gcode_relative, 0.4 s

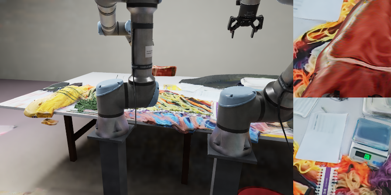R 382 -302 413, 45 1 -89, 6 -100 2, 88. L 460 178 210, 5 -51 -86, -100 -10 1, 32. Camera -728 -120 425, 92 26 -31, 27 -96 0

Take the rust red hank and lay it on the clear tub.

T1 G91 G1 X47.8 Y110.3 Z-34.6 A1.3 B1.2 C23.4 S87.6
T2 G91 G1 X0.0 Y0.0 Z-0.4 A0.0 B0.0 C0.0 S0.0
